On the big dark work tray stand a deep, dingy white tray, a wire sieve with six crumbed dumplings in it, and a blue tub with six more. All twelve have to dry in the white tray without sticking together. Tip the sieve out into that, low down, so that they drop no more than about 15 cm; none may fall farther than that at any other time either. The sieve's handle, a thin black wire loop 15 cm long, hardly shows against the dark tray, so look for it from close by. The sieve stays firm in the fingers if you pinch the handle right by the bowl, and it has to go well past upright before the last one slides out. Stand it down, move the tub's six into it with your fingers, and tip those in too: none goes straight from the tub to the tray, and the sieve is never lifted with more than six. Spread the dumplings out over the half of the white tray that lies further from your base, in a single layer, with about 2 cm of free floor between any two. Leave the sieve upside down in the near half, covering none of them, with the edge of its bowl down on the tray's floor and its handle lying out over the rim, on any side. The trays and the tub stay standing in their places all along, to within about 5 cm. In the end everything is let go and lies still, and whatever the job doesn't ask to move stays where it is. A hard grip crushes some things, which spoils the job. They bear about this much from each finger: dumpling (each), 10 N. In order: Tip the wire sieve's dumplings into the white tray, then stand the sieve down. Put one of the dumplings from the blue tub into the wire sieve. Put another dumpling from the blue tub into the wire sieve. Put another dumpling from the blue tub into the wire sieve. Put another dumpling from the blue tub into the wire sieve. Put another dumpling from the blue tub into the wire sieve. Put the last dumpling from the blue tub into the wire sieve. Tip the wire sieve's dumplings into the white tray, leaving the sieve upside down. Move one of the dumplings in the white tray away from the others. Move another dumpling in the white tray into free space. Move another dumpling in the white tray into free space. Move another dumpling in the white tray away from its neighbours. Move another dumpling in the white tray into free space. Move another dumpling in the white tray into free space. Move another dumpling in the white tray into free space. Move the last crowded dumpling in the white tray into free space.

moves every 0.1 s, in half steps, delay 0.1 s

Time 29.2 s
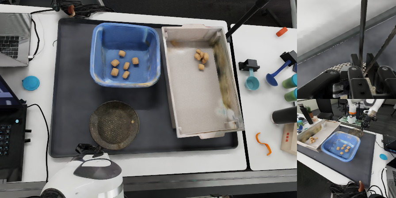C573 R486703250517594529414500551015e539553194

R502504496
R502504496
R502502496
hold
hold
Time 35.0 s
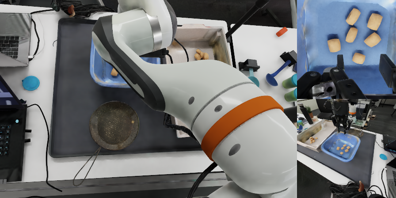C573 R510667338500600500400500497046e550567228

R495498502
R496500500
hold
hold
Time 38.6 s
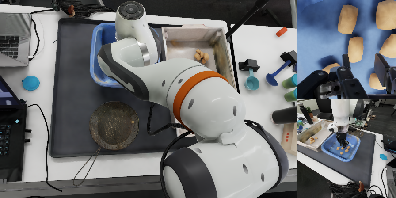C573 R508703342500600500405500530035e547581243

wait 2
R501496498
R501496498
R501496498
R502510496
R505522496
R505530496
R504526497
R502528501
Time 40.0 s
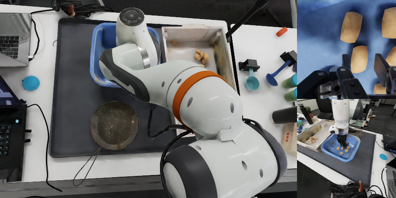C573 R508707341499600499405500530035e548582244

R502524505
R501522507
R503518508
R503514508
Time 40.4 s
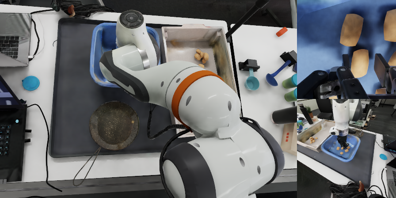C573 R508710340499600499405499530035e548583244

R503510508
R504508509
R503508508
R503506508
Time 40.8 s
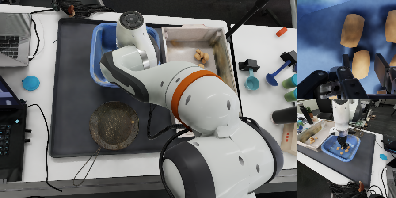C573 R508711340499600499405500530035e548584245

R499504506
R497500505
R497500505
R496498503
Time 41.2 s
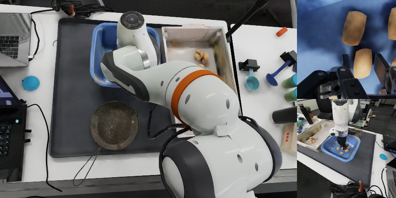C573 R509711341499600499405499530035e548584245

hold
hold
hold
R504500497
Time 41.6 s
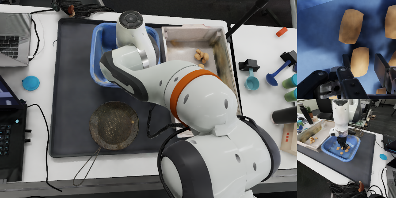C573 R508711342499600500405500530035e547585245

R504500497
R502500496
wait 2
R500498496498500499487
R500498496498500499487
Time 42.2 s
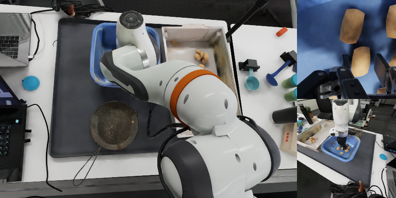C573 R508711342500600500405500530033e547585245

R500498496498500499490
hold
R500450491
R498404486
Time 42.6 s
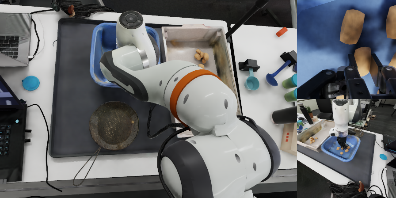C573 R508711342500600499405500530022e547584245

R496364464
R493338440
R490348402
R490368371
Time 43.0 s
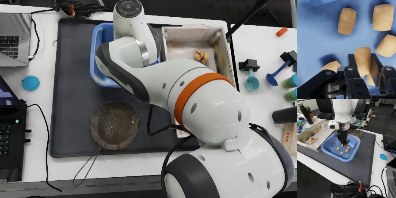C573 R507695340501600500404501529022e547577239

R498416386
R501448386
R503470386
R501482394
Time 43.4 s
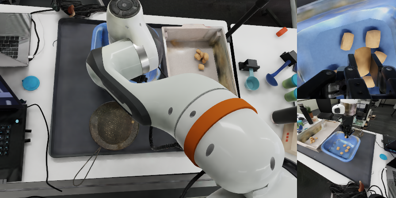C573 R505681327502600499404502529022e548565226

R497486393
R494488393503504506500
R493490388504504505500
R497492410506504505500
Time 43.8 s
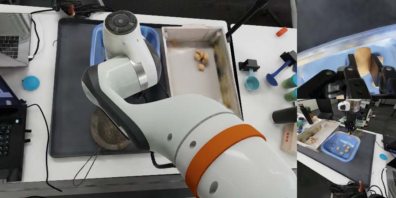C573 R503680313502600497404503529022e547560217

R500496410506504505500
R499500407506504505500
R497504397504504505500
R499502420504502505500
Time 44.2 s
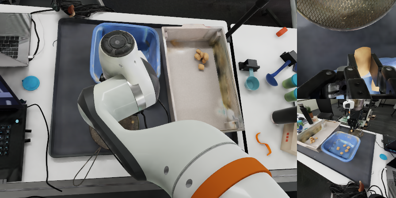C573 R502680301502600497405503530022e547556208

R497508419507502504500
R496516417507502504500
R493526406506504505500
R496520426506504505500
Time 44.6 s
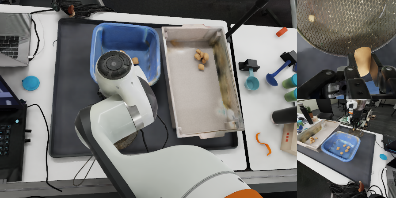C573 R501682290502600497404503529022e546553201

R497526428506504505500
R498534429507504504500
R496546421505504503500
R497540433505504503500
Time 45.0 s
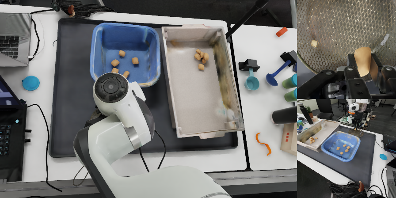C573 R499687280502600497404502530022e545552196

R497544433504504505500
R497548436506504505500
R497552436506504505500
R499556445507504504500
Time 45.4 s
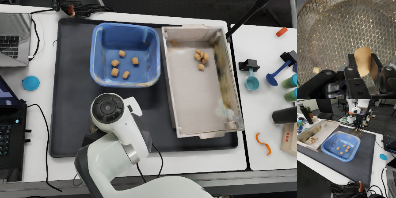C573 R498695270502600497405502530022e544552195

R500556457505502503500
R500554470
R500546482
R498542490
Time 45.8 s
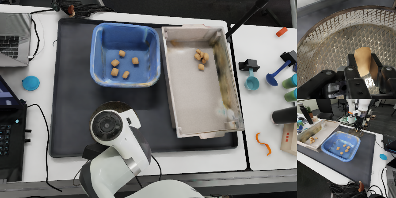C573 R498702264502600498405502530022e544552197

R498536495
R500532496
R502530496503502504500
R505526498503502504500
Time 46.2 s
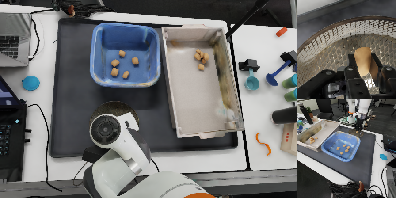C573 R497706262502600498405503530022e543554201

R504526500502502505500
R504526500503502506500
R504522500504502505500
R504516500
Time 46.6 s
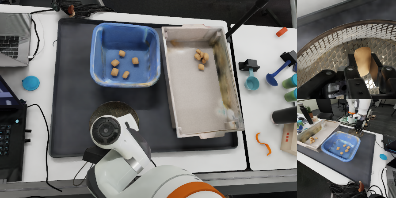C573 R497709262502600498405502530022e543555204

R503512499
R501506498
R500504500
R502504501
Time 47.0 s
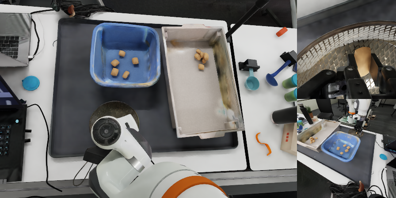C573 R498710262502600499405502531022e543555206

R503504499
R505504498
R504502500
R502502501
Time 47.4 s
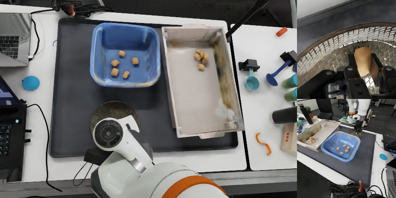C573 R498710261500600500405500531022e544555206

hold
hold
hold
hold
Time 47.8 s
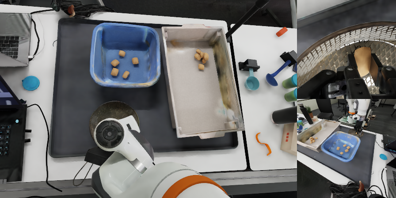C573 R498711262500600500405500531022e544555206

R500498500499500502514
R500498500499500502514
R499454511499500502510
R497410519
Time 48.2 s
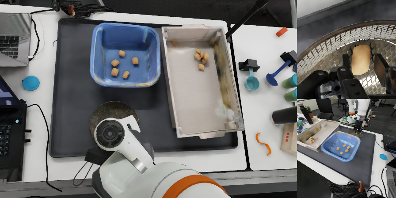C573 R498711262500600500405500532035e544555205

R497376553
R501356580500496496500
R502360605500496496500
R500376617
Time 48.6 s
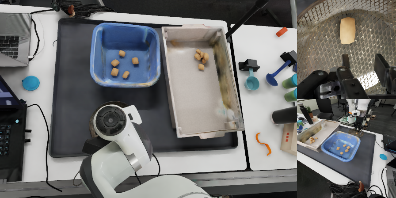C573 R497697271499600501406499533035e544552197

R498410612496496500500
R496440604493496501500
R495464592491494500500
R493484591491494500500
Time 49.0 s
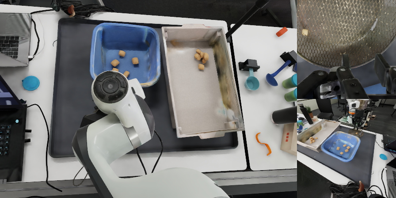C573 R498682288500600503406498534035e545552196

R491494595491494500500
R490498598491494500500
R490500576492496498500
R489500578492496498500
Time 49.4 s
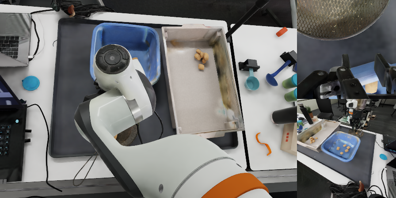C573 R498681301499600503406498533035e546555206

R490500580492496498500
R489496591492498498500
R490498576494498499500
R488504579494498499500
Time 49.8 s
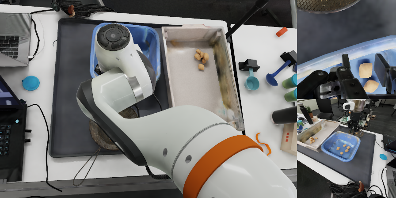C573 R498681313499600502406498533035e548559216

R487510581495498497500
R486508574495498497500
R485528571495498497500
R484548566493498496500
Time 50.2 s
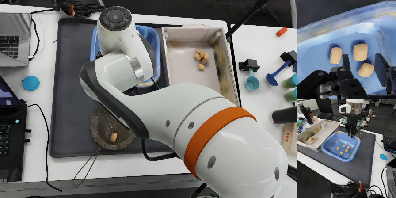C573 R498682324499600502406498533035e548565225

R485548551493498496500
R485558537495500497500
R485554524
R485548515
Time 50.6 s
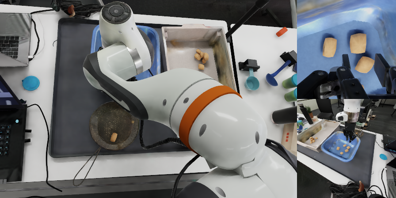C573 R498690331499600501405499533035e548571234

R485534512
R483528511
R486522511
R486518509
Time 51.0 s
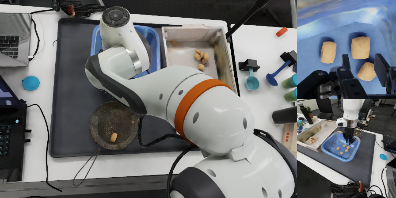C573 R498697332499600499406499533035e548575237

R487518507e478512509
R487516507e478510507
R486514506
R482514504
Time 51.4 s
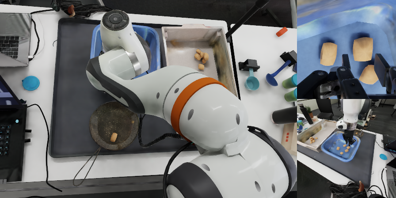C573 R498701332500600500406500533035e547576239

R484510505
R486506506
R486500506
R486496506
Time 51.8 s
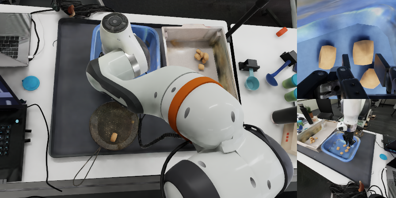C573 R498703332500600500405500533035e546577239

R486494506
R487496504
R491498500
R496500498
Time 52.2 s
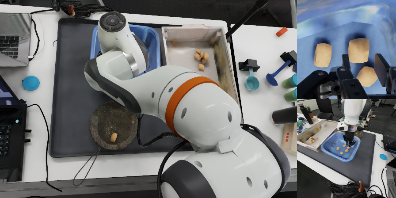C573 R496702333500600501405500532035e545578240

hold
R502500496
R502500496
R500498496
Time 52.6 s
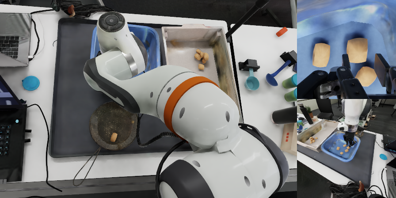C573 R496702333500600501405500532035e545578240

R500498496
R500498496
R502498496
hold
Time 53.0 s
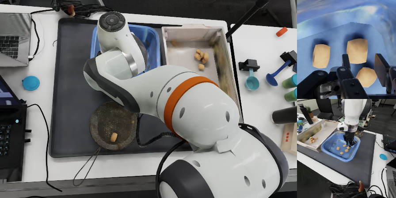C573 R496702333500600500406500533035e545578240

hold
hold
R499512497498498499507
R498524499500498500507
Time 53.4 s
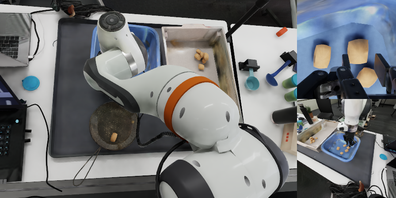C573 R496702333500600500406500533036e545578240

R498532499
R497530501
R497528505
R497526510
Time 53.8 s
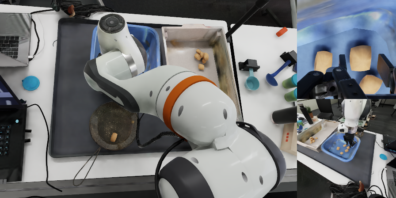C573 R496705331500600498406501533042e545579241

R498526512
R497526514
R499524515
R499524515506498501500
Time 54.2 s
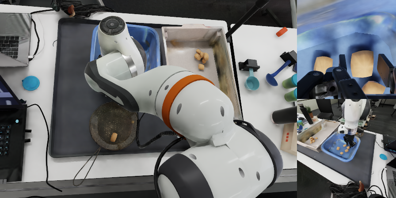C573 R496708331500600497406501533042e545580242

R499520515506498501500
R499516515507498499500
R499512515507498499500
R499510515507498499500
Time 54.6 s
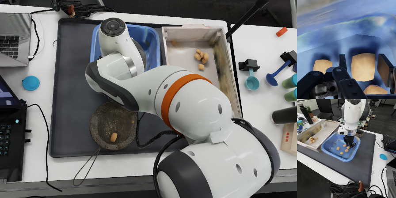C573 R496710331500600496406501533042e545581243

R499508515507498499500
R499508515507498499500
R500508513505498498500
R500506509
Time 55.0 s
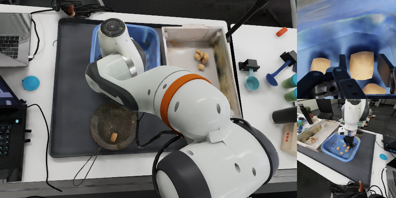C573 R496711332500600498406500533042e544582243

R502504505
hold
hold
hold
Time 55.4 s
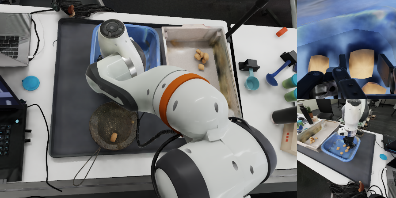C573 R496711333500600499405500532042e544582243

hold
hold
hold
R499498497500500500487
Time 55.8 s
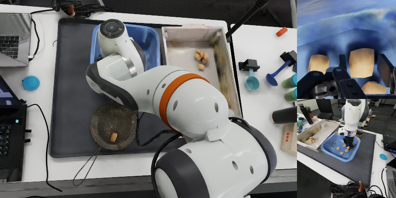C573 R496711333500600499405500532042e544582243

R499498497500500500487
R499498497500500500490
hold
R499450493500502500500
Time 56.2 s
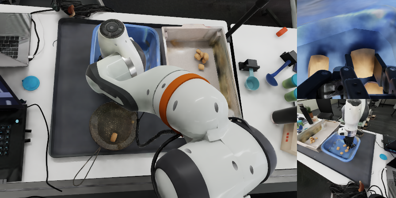C573 R496711333500600499405500533029e544582243

R499402488500506500500
R498360470500516500500
R499332445497526501500
R502370440495522502500
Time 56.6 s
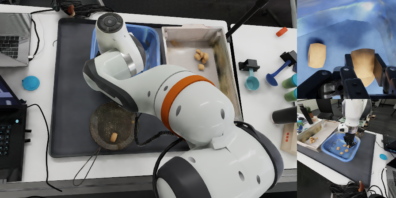C573 R495701335500600502407500536029e544578239

R506382420493526501500
R508392407493530501500
R505422390492532503500
R504444376492530503500
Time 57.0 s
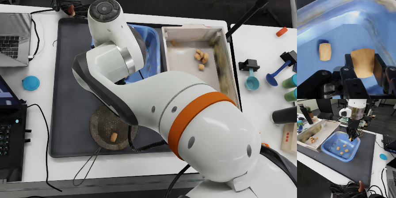C573 R493683328500600503412499548029e544568229

R504466367493528501500
R507484391493520501500
R505494395495520502500
R503502395496522503500
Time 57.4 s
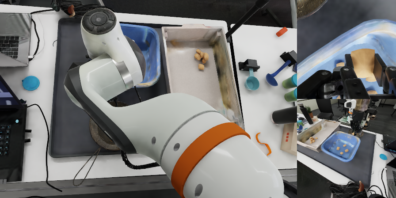C573 R493678315501600501419501558029e544561218

R498508386498524504500
R498506404498520504500
R497518406501520503500
R498528409501522503500
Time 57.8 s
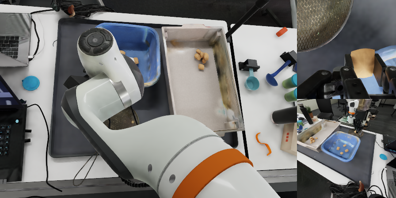C573 R492679303501600500425501566029e544557211

R498544404500524504500
R499536419498520504500
R500540417498520504500
R499540416498522504500
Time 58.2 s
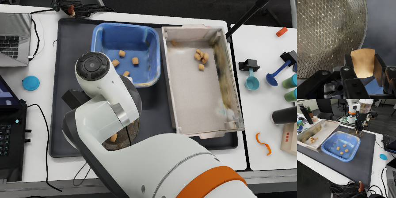C573 R491685292501600500432501573029e544556207

R497548410500524504500
R498538422501520503500
R499540420501520503500
R501540420499522502500
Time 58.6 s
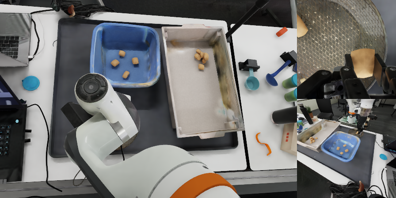C573 R489693283500600499439501579029e543555206

R501542420499522502500
R505548430500518500500
R505548446502514501500
R507546461502510501500
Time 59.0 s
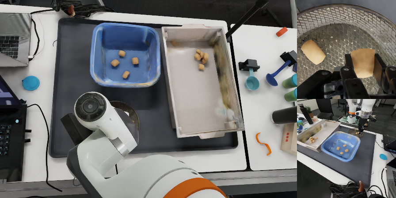C573 R488699273500600499447501585029e542555205

R505538473500506500500
R504536479
R503534486500504500500
R502532488
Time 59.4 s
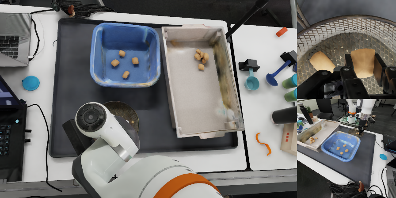C573 R489704269500600500449500586029e541556207

R504530488
R504526488
R505526491
R505526491499502502500
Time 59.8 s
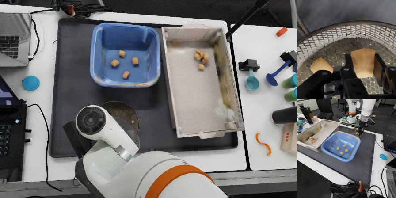C573 R488708268500600500450500587029e541557210

R505522491
R505516491
R505512491
R505508494
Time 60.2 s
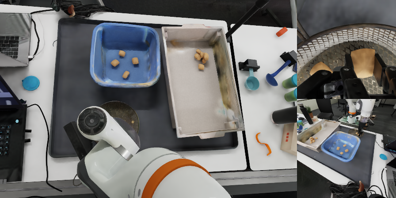C573 R488710268500600500451500587029e541558212

R505506494
R505506494
R505506494
R505504496
hold
